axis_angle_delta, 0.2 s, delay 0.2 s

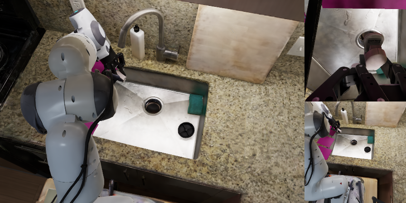R 607 53 54, -20 -42 -88, 92 -40 -2, 27. Camera -3 -165 1023, 46 5 -89, 12 -99 0

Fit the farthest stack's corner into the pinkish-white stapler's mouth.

position: -0.1 0.3 0.1; rotation: -0.37 -0.38 -0.85 1.8; gripper: 0.0
